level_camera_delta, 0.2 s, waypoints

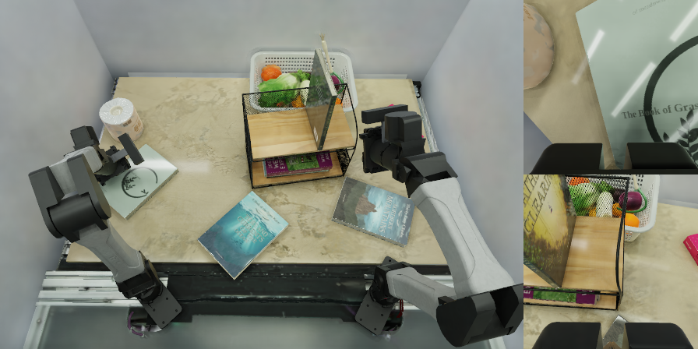R 263 718 440, -14 69 71, 98 -1 21, 0. L -482 915 504, -8 90 44, 53 41 -75, 0. Camera 939, 0 87 49, 100 -1 0

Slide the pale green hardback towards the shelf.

R494500499500499501500 L528508467495499497500
